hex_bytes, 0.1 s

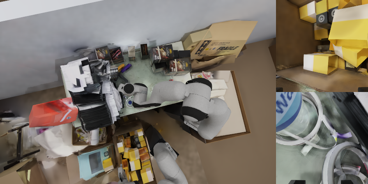R -71 1070 97, -5 100 1, -93 -5 36, 37. L -134 1151 -596, -14 82 56, 19 57 -80, 78. Camera 1137, 1 100 9, 100 -1 0

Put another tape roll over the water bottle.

7FB8007FD80080080086C800800800800800800000
